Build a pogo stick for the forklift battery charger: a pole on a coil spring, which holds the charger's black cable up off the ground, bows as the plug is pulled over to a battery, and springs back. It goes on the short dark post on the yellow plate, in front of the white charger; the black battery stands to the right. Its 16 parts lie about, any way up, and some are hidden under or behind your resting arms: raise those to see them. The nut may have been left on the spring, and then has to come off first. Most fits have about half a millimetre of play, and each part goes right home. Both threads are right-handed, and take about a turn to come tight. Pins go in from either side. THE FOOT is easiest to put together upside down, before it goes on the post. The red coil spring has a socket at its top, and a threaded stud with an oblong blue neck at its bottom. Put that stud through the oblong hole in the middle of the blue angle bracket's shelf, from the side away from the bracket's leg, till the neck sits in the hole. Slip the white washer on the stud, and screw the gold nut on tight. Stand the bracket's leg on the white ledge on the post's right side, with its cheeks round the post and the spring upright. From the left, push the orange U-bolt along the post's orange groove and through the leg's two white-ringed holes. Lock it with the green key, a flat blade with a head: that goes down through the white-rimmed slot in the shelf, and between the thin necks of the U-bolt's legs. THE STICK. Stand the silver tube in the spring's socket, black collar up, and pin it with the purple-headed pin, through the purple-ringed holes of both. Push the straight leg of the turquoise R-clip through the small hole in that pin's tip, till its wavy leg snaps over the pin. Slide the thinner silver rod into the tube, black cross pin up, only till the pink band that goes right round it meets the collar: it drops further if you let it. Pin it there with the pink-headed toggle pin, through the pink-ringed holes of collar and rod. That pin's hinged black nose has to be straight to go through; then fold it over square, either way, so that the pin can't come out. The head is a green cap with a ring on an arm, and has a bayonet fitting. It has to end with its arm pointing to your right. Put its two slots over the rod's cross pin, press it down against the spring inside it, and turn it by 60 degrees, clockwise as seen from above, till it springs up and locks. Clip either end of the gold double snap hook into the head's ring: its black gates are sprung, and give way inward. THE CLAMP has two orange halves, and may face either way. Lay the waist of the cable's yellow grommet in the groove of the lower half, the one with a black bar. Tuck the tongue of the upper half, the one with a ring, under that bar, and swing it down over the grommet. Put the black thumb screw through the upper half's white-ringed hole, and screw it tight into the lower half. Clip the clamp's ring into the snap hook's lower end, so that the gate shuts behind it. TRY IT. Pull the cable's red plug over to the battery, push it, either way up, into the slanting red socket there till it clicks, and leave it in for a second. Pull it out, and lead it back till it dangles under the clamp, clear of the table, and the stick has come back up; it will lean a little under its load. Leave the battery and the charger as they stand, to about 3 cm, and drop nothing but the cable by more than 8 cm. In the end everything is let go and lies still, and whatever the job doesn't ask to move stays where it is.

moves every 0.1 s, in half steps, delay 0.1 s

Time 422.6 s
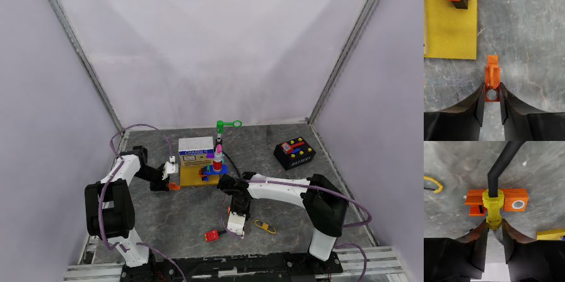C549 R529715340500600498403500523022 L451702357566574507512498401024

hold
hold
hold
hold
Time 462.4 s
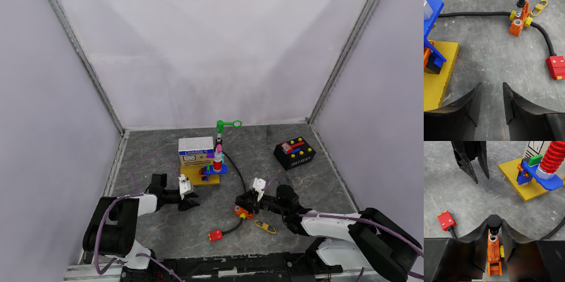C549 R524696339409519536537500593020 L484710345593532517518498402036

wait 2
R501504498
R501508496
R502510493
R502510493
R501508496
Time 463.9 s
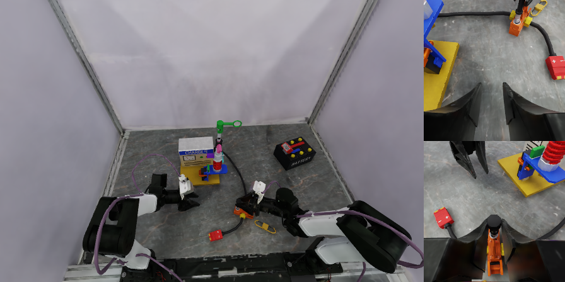C549 R525700339409519537538500593020 L484710345593532517518498402036

R501508496
hold
R497496497
R497498497
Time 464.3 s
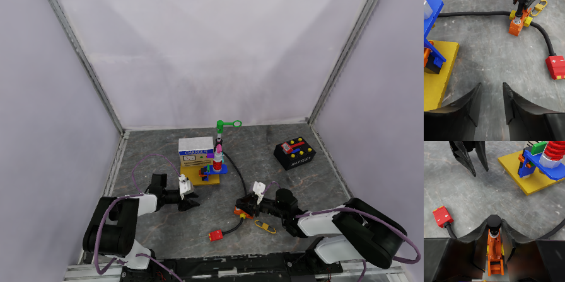C549 R525702338409520537538501593020 L484710345593532517518498402036

R497496497
R497498497
hold
hold
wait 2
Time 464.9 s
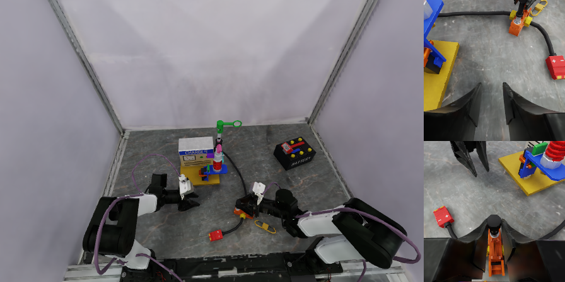C549 R525702338409519537537500593020 L484710345593532517518498402036

R500502500
R501506502
R501510502
R500516500
R500516500
R500512500
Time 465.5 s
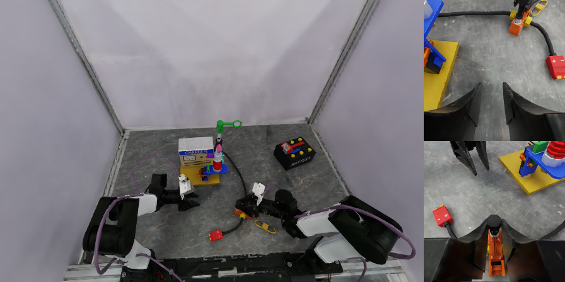C549 R525703338409519537537500593020 L484710345593532517518498402036

R501512502
R501512502
R501510502
R501506502
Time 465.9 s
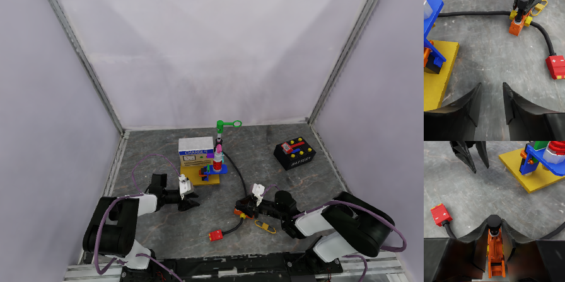C549 R525705338409519537537500593020 L484710345593532517518498402036

hold
hold
hold
R500502500499500498527
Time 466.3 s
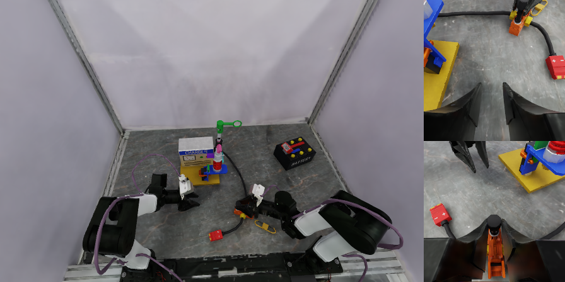C549 R525705338409519537537500593020 L484710345593532517518498402036

R500502500499500498527
R501502502499500498526
hold
hold
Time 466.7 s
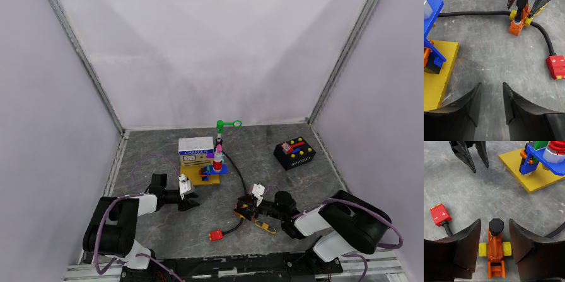C549 R525705338409519537537500593046 L484710345593532517518498402036

hold
hold
R500484500507486488500
R498466501516474475500
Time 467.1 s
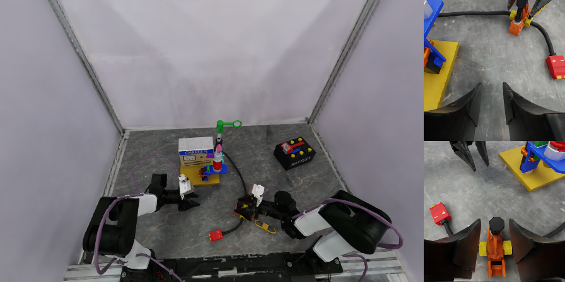C549 R525706338409521536537500593047 L484710345593532517518498402036

R496452499521460465500
R497456497523454458500
R506496484514450446500
R513528471508448440500
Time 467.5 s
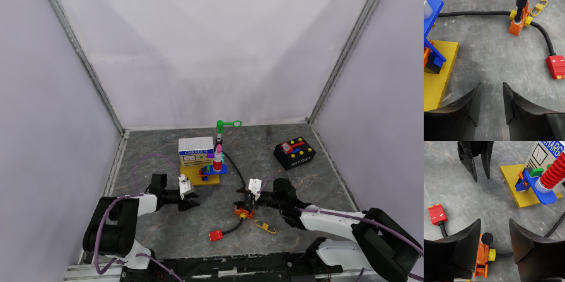C549 R522693341407526527522481596047 L484710345593532517518498402036

R518532468508448440500
R518522470512448442500
R517524472513448444500
R516524470513446444500
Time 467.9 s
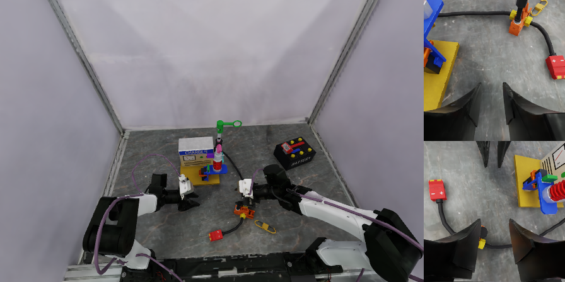C549 R523693341413548511495469595047 L484710345593532517518498402036

R516526470513446444500
R516526470515448444500
R519526474516448446500
R522526477517450445500
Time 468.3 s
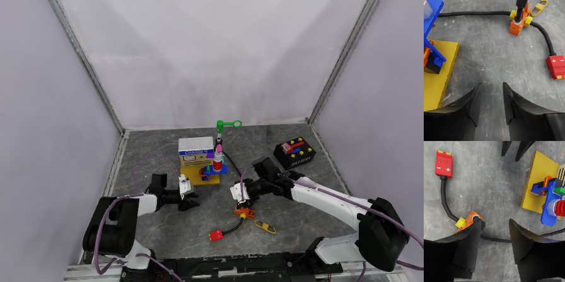C549 R523693340424565499469465588047 L484710345593532517518498402036

R524526481517450445500
R522526481519450444500
R522526483520450446500
R525526486520452446500
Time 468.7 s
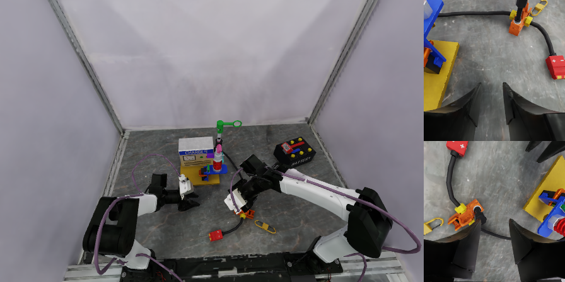C549 R523695338446583491438467571047 L484710345593532517518498402036

R526528490520452446500
R527526492519452444500
R526526495519452444493
R527526494521452444493
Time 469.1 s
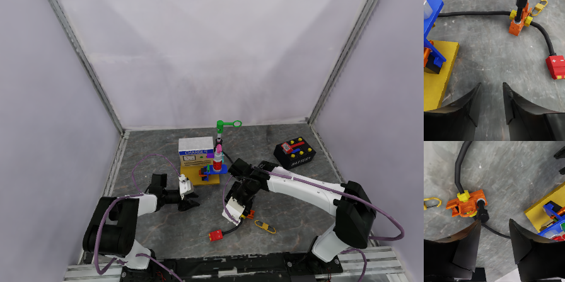C549 R523699338468594491417477550046 L484710345593532517518498402036

R528524496522452446495
R529524498522454446500
R525514499515466458500
R523508502508480471500
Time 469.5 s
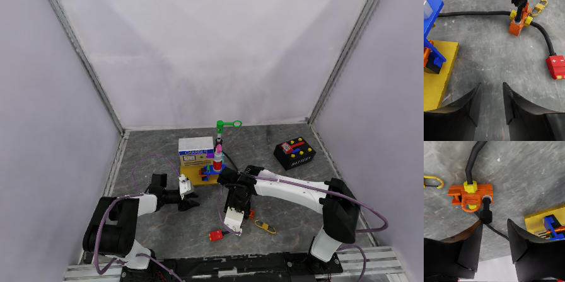C549 R524702337492600498404492527040 L484710345593532517518498402036

R520504498501490481500
R518504497498496486500
R513504496497498490500
R511504495495500491500
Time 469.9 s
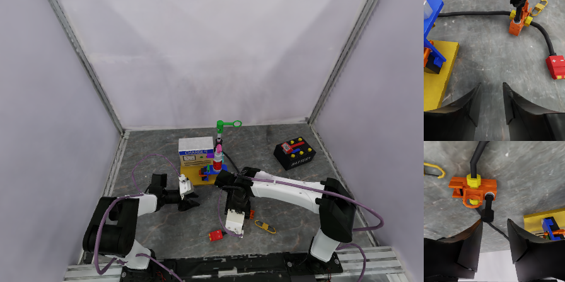C549 R525702338498600502402497521040 L484710345593532517518498402036

R508504493496500493500
R507502494496500495500
R505500496
R503500497
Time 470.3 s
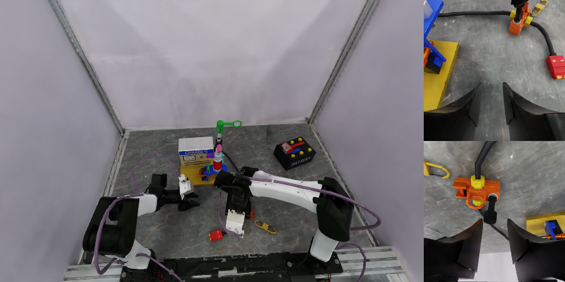C549 R526703337501600500402501521040 L484710345593532517518498402036

hold
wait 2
R498502501495500504500
R498506501491500505500
R500508500485500506500
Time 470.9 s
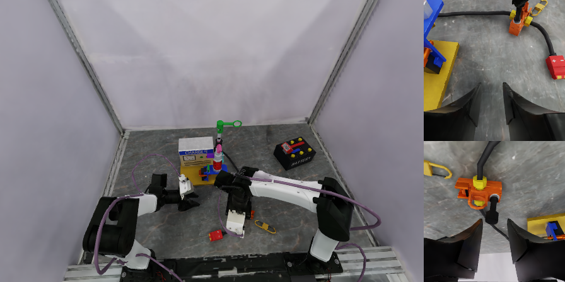C549 R527703337501600500402501521040 L484710345593532517518498402036

R498510499481500507500
R500508500483502505500
R502506499487502504500
R501504496490502503460
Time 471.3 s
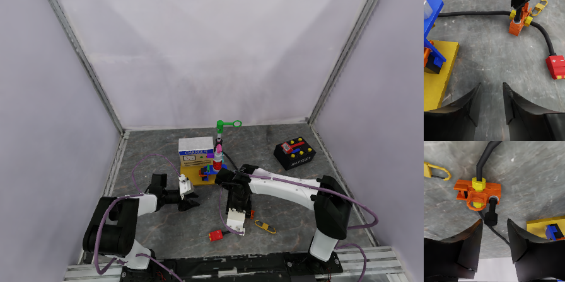C549 R527704338500600495402501520040 L484710345593532517518498402036

R501504496493502504460
R501502498495502504473
R501502498495502504480
R501502498495502504480
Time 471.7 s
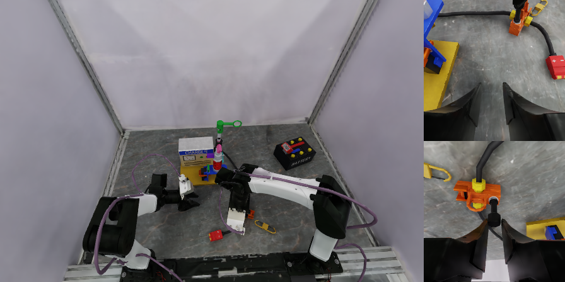C549 R526704337499600493402501520021 L484710345593532517518498402036

R501502498496502501480
R501502496
R501502496
R500504494504500499490
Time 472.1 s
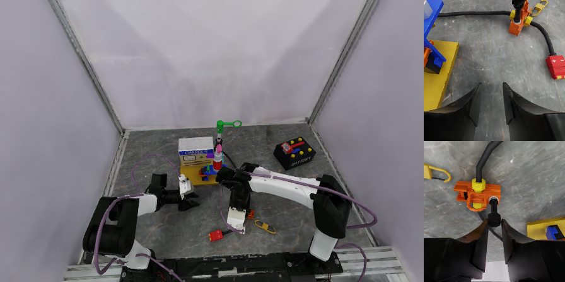C549 R527704338498600492402500521021 L484710345593532517518498402036

R500506492508500498490
R499508488513500496490
R503510489517500495490
R497510490515512496490
R493510496511526495490
R493510498505554496490
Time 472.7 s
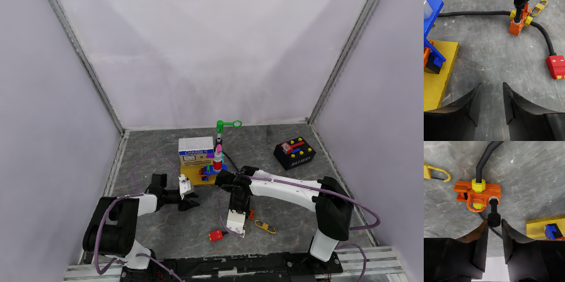C549 R526704337499600497402500522021 L484710345593532517518498402036

R492510502505578496490
R495510504503596495490
R495512504503606495490
R495512506505610496490
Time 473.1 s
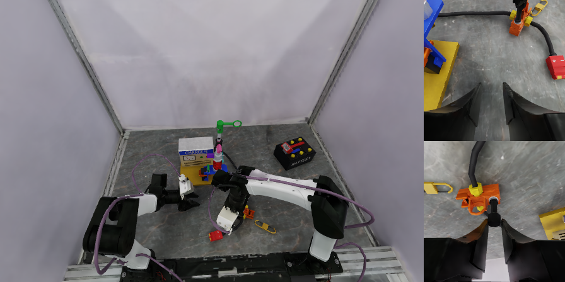C549 R526704337500600497414501552021 L484710345593532517518498402036

R497512505505612496490
R497510505505614496490
R497510505505614496490
R499512504503616497490
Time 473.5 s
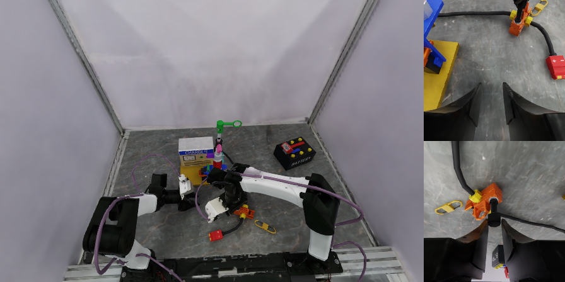C549 R526704337501600498449502586021 L484710345593532517518498402036

R500512506504616499490
R502510506503616497490
R504510505503618497490
R500512500503618497490
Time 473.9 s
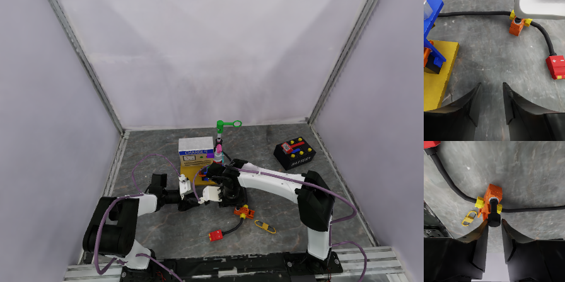C549 R526704337500600498498502600021 L484710345593532517518498402036

R498512494503618495490
R496510493503586495490
R496510495503556495490
R496512495503532495490
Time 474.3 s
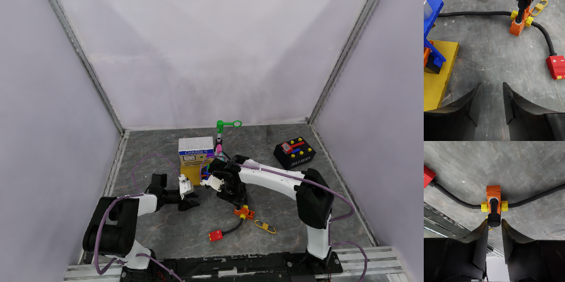C549 R526704337499600499541501591021 L484710345593532517518498402036

R497512497501518496490
R498510499501512496490
R498512499501508496490
R498510499501506496490
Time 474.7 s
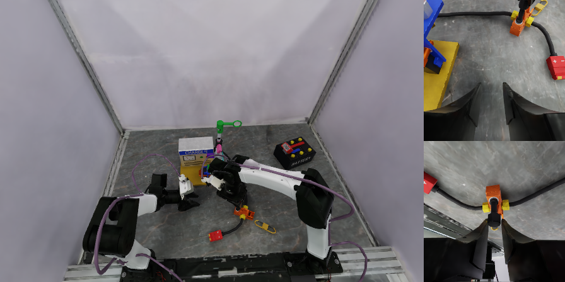C549 R526704337500600499551500586021 L484710345593532517518498402036

R498510499
R500510500
R500510500
R500510500
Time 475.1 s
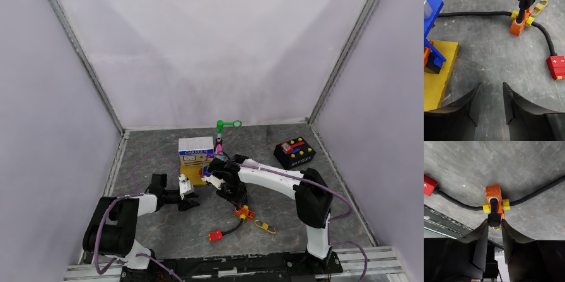C549 R526704337501600500554500584021 L484710345593532517518498402036

R500510500
R500510500
R500508500499498498520
R498504501499498498520
R498504501500496500519
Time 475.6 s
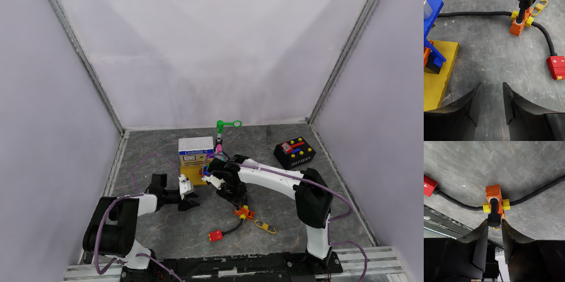C549 R526705337502600499554500584030 L484710345593532517518498402036

R499494502
R495482497506484505500
R494480493506472505500
R495480491506442505500
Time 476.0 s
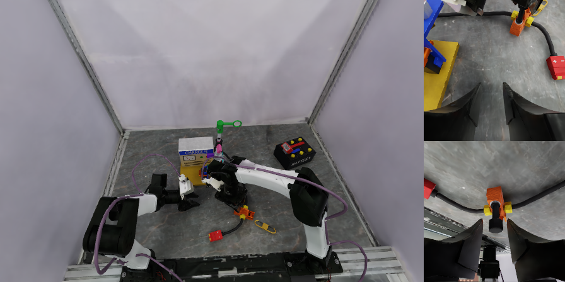C549 R526707336504600497555501584040 L484710345593532517518498402036

R498480494506416507500
R503482497506396507500
R507478502506388507500
R504472507507382510500
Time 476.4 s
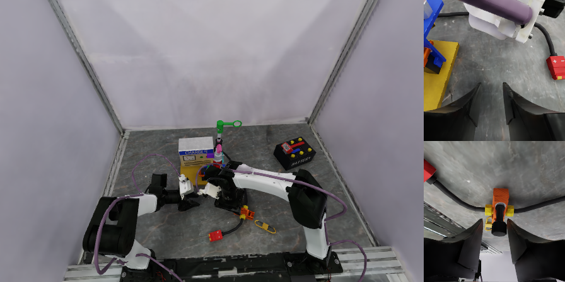C549 R526709334505600496530502595040 L484710345593532517518498402036

R501464512508380514500
R500460515508378514500
R500462515508378514500
R498464513506378515500
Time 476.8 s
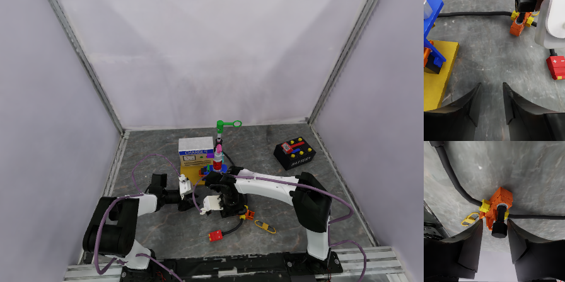C549 R528709333506600496474506596040 L484710345593532517518498402036

R499468513506378513500
R496468514506376513500
R493468512506376513500
R487468512506376513500
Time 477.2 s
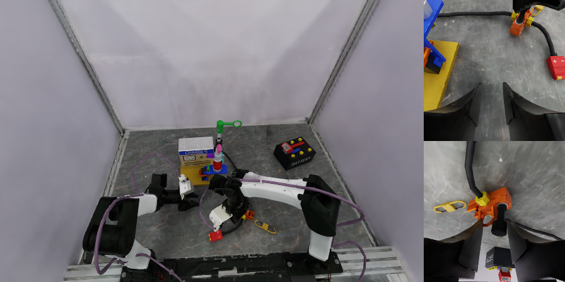C549 R529709334506600496430507571040 L484710345593532517518498402036

R481468512506376513500
R478468511506406513500
R482470509507436510500
R488470508507462510500
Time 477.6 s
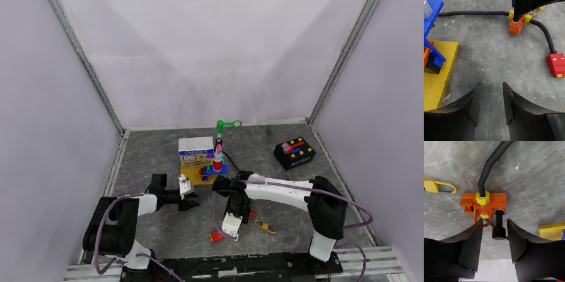C549 R528709335505600496405506531040 L484710345593532517518498402036

R493470506507476510500
R495470506507484510500
R497470505507486510500
R497472505507490508500
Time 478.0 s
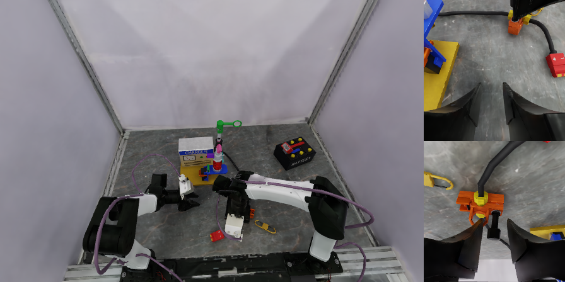C549 R527708335504600497402504521040 L484710345593532517518498402036

R499480502506494505500
R501494502
R502504501
R504506501
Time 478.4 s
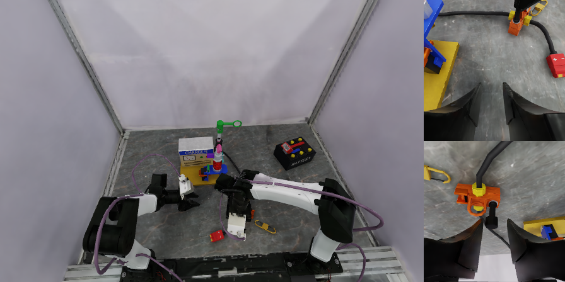C549 R526704335499600500401500517040 L484710345593532517518498402036

R504506501
R504506501
R502504501
R502504499
R502504499
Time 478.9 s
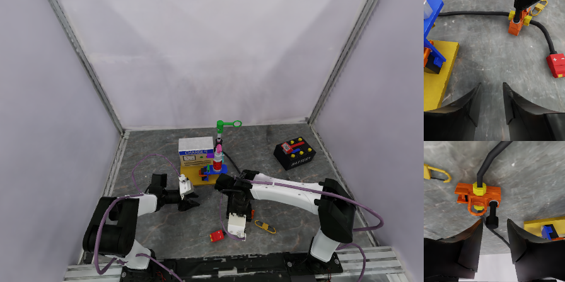C549 R526704335500600500401500517040 L484710345593532517518498402036

R502504499
R502504499
R501504502492502500500
R502506508486502502500
R503506510480500504500
R498500515477500507500
R492492515477498509500
R487488512476498509500
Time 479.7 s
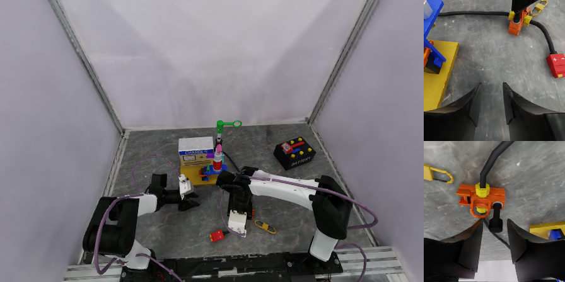C549 R528707337501600493402502519040 L484710345593532517518498402036

R488490503481496507500
R491490498485496506500
R492490494491496505460
R491488496493496506460
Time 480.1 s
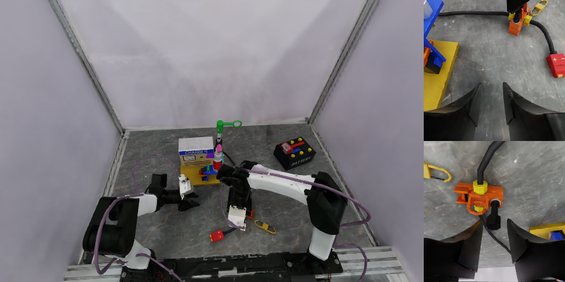C549 R528707339499599487402502520033 L484710345593532517518498402036

R489488499495496506474
R489488499495496506479
R490490501495498506479
R492494500497500505479
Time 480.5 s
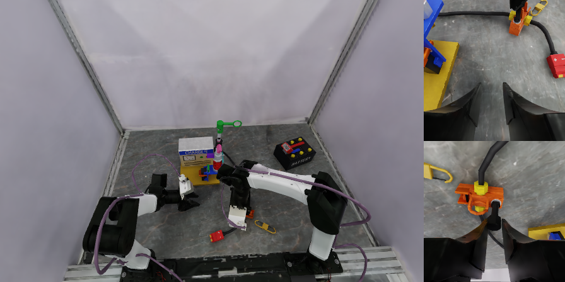C549 R527706338499599485402501518022 L484710345593532517518498402036

hold
hold
R499502498504498501490
R499504496510498499490
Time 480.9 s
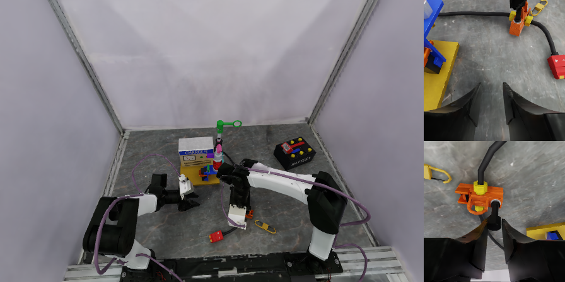C549 R526705338497599484402500518022 L484710345593532517518498402036

R498506494514498498490
R500508494518498497490
R504506493522500496490
R502502493526502497490
R499500496520516496490
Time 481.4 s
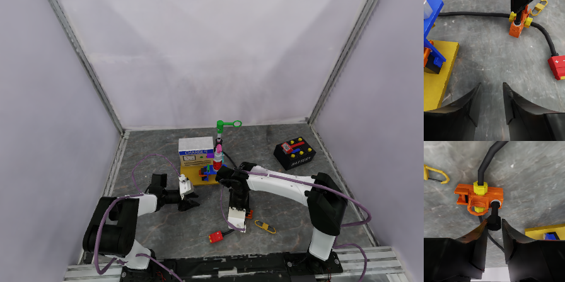C549 R526707338498599488401500516022 L484710345593532517518498402036

R492500502515528496490
R495500506509558495490
R496500507507582496490
R496502509505600494490
